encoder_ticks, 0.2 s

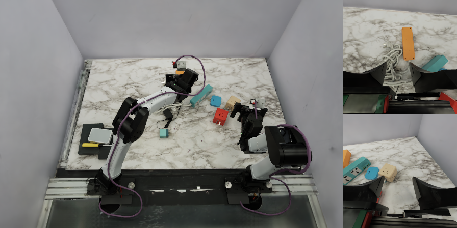R joints 1 89 11 70 14 3, 356 -336 90, 96 -23 -15, -24 -97 -3, 89. L joints -42 128 102 -19 -38 -32, 484 1 104, 83 9 -55, 11 -99 0, 70. Camera -168 41 960, 49 -1 -87, -1 -100 0
2055,3061,2169,2844,2211,2085,89,1574,3500,3210,1831,1619,1679,70

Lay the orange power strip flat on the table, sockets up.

2055,3061,2169,2844,2211,2085,89,1557,3595,3323,1772,1593,1629,69
